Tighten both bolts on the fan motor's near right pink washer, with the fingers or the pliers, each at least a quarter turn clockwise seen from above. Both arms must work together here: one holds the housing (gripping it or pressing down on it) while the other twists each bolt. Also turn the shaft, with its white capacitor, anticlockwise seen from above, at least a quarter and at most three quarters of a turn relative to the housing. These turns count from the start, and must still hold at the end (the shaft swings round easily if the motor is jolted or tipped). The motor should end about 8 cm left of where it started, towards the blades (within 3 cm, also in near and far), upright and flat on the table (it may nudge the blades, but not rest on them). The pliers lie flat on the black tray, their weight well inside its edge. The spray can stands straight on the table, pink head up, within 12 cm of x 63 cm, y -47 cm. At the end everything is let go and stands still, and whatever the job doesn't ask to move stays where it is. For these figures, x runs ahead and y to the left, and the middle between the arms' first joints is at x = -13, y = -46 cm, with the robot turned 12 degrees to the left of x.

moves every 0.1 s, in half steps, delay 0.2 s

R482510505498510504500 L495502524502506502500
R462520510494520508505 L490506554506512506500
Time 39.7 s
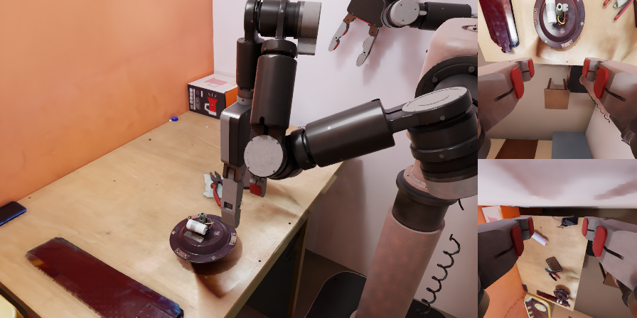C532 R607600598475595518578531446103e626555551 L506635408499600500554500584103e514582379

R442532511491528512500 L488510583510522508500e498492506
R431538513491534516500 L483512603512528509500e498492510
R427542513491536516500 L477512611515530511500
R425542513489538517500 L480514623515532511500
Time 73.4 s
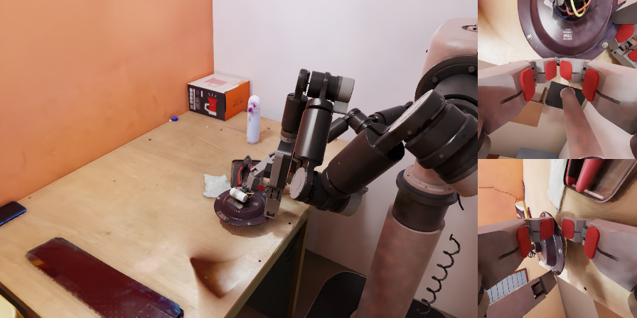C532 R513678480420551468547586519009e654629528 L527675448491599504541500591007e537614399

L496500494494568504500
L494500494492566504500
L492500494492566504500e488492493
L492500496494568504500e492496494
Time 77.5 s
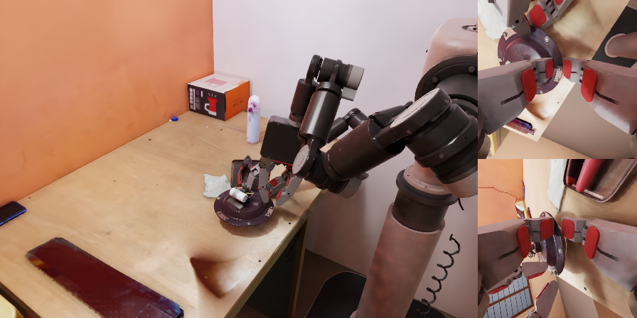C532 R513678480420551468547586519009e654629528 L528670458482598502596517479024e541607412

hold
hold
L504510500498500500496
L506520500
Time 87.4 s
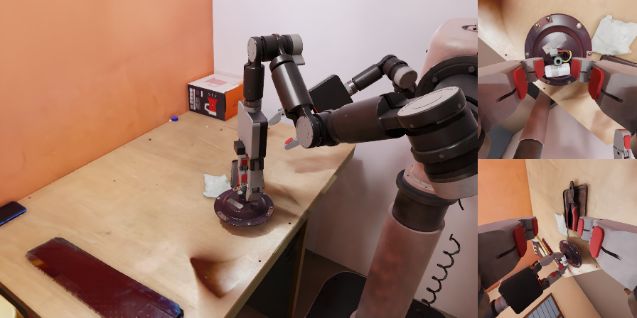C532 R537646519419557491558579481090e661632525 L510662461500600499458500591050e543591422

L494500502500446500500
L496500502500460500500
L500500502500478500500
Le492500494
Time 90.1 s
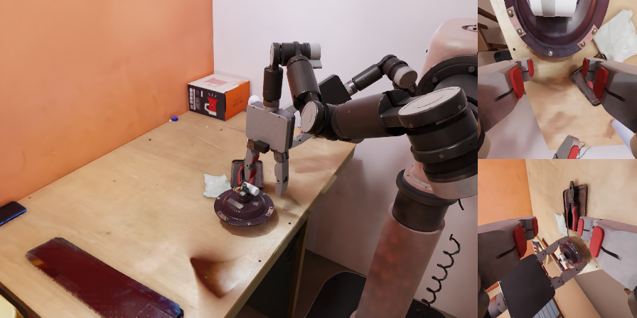C532 R537646519419557491558579481090e661632525 L523673480499600500427499568106e545588425

L495530480
L487514475496498498500e473502481
L483506471e469496479
L470502459494498504500
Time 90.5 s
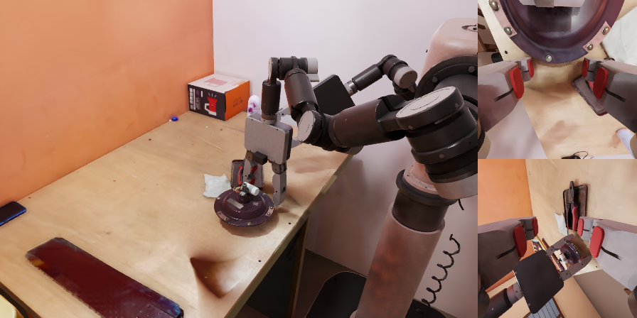C532 R537646519419557491558579481090e661632525 L522680477500600499427500568106e543592422

L466504452490498506500
L462506448490498506500
L459504442490498506500e467504472
L457506440490500504500e464504466
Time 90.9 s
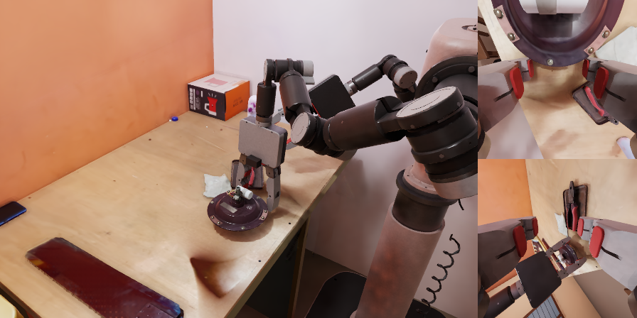C532 R537646519419557491558579481090e661632525 L513680469495600495426500568106e538592419

L455506440492498504500
L459506438494498502500
L459506440496500502500
L459506440
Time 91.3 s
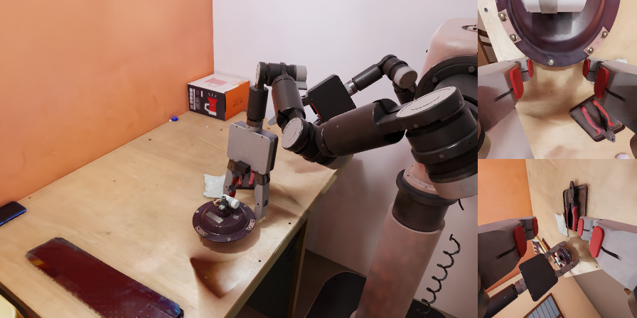C532 R537646519419557491558579481090e661632525 L503679458491599491426499568106e533594412

L461506438
L461506438
L461506440
L461506440
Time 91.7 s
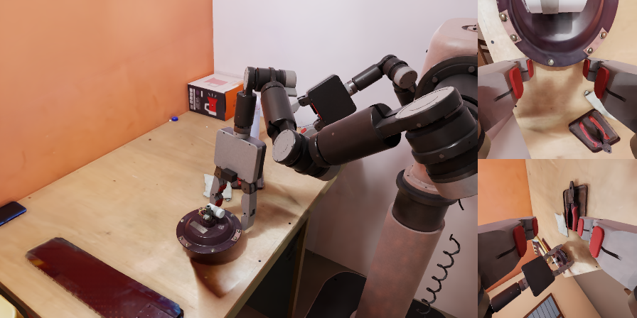C532 R537646519419557491558579481090e661632525 L493679447490599491427499568106e528596404

L461506440
L463506440
L463504442
L468504447
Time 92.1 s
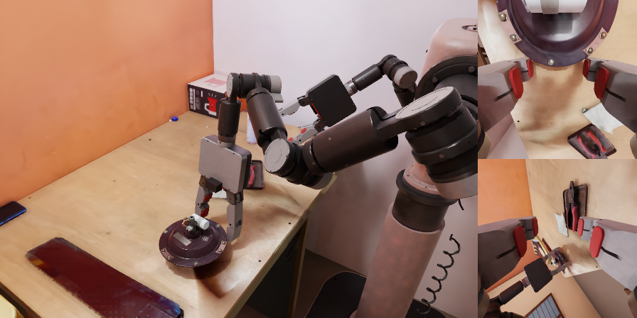C532 R537646519419557491558579481090e661632525 L483680436490599491427499568106e524596396

L474506453
L499486482
L522466507
L521438511504498494500
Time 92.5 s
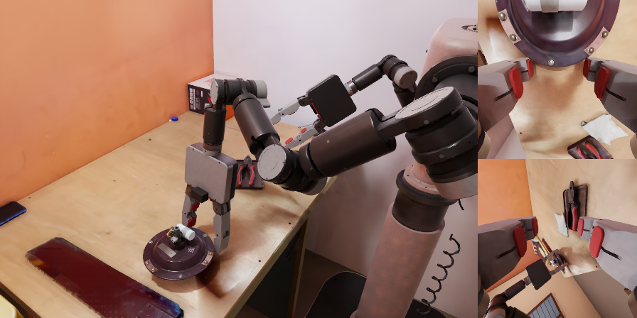C532 R537646519419557491558579481090e661632525 L479677429490599489426500567106e521593393

L514420503508500490500
L506408498510500490500
L504404496510498490500
L504418496508498490500
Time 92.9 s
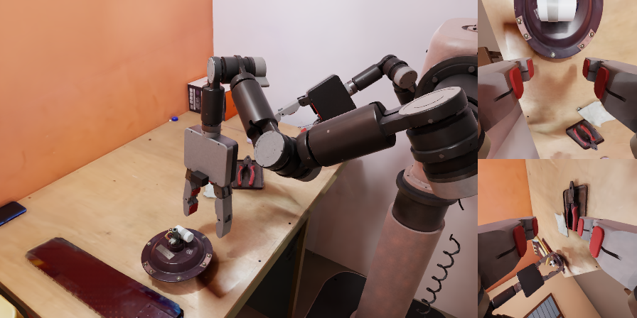C532 R537646519419557491558579481090e661632525 L480663431495600495426500568106e519586394

L504436496506500492500
L506468496
L506492496
L506502496
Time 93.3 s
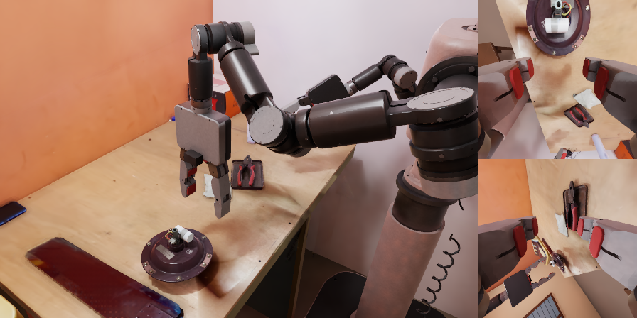C532 R537646519419557491558579481090e661632525 L480649431499600500426500568106e517576393

L506502496
L506502496
L504502498
hold
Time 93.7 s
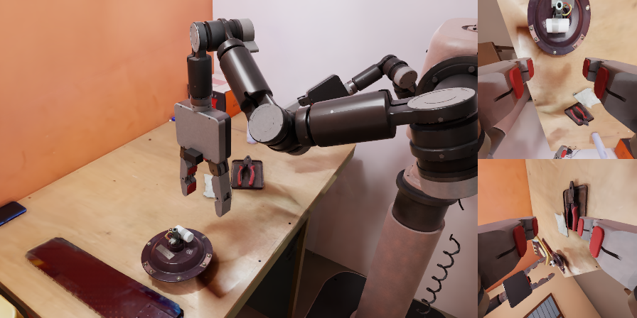C532 R537646519419557491558579481090e661632525 L480649431500600499426501567106e517575393

hold
hold
hold
hold
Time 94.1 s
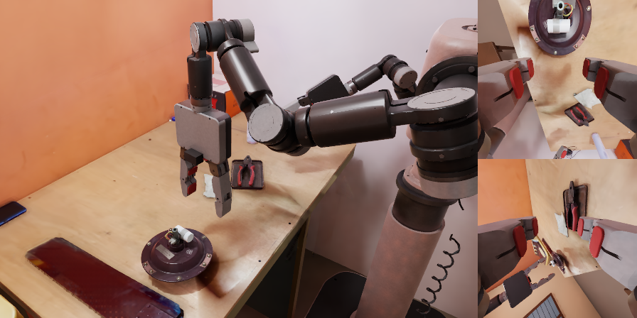C532 R537646519419557491558579481090e661632525 L481649430500600499426501567106e516575393

hold
hold
hold
hold
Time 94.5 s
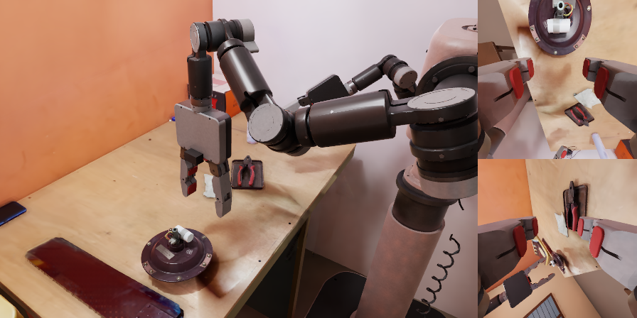C532 R537646519419557491558579481090e661632525 L481649430500600499426501567106e516575393

hold
hold
hold
hold
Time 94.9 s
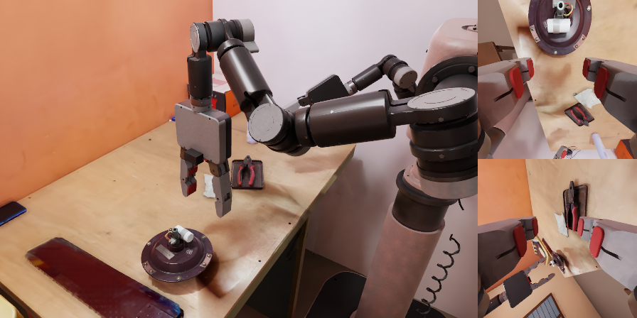C532 R537646519419557491558579481090e661632525 L481649430500600499426501567106e516575393

hold
hold
hold
hold
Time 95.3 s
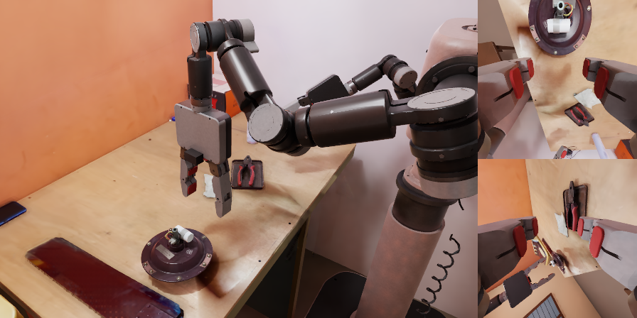C532 R537646519419557491558579481090e661632525 L481649430500600499426501567106e516575393

done
